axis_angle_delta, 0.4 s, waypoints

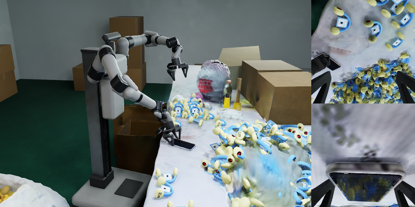R 462 -106 13, 41 -9 -91, 21 98 -1, 79. L 388 213 330, 28 -7 -96, 65 75 13, 89. Camera 881 -1586 820, -33 88 -34, 94 35 0

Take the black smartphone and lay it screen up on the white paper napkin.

right position: -0.3 0.3 2.1; rotation: 0.86 0.44 0.27 0.3; gripper: 3.8
left position: 0.0 0.0 0.0; gripper: 9.0
